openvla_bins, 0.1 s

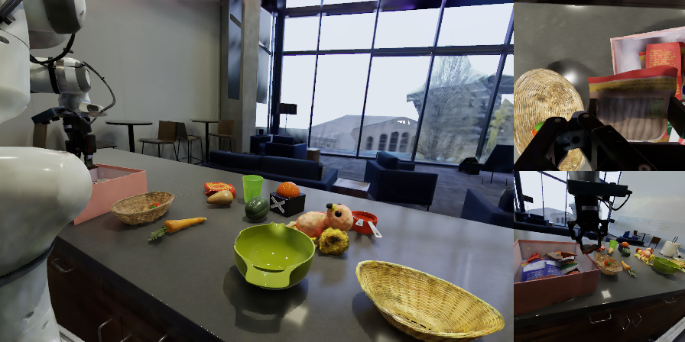R -579 -14 831, 12 99 2, -87 9 49, 69. Camera 382, 4 -97 -23

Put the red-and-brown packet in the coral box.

123 131 129 127 124 127 197
